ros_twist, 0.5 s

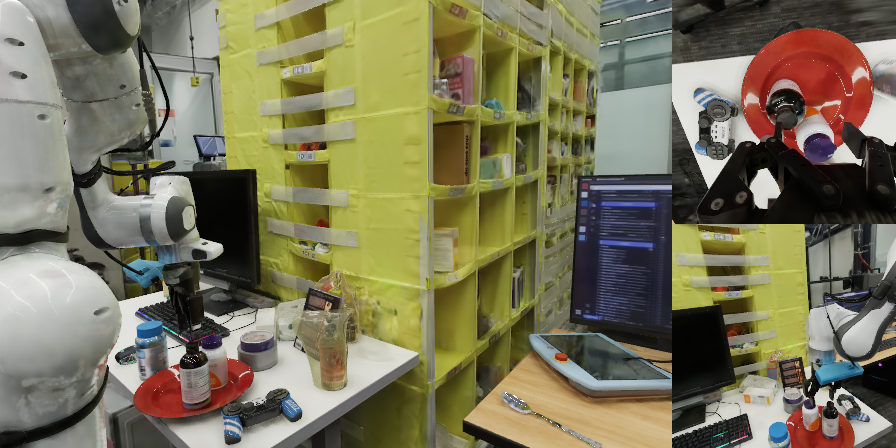R 381 245 155, 3 0 -100, 34 94 1, 70. Camera -182 -480 496, 85 51 -13, 51 -86 -4

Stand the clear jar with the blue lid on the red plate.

twist: {linear: {x: 0.023, y: 0.132, z: 0.005}, angular: {x: 0.00, y: 0.00, z: -0.01}}
gripper: {position: 0.088}
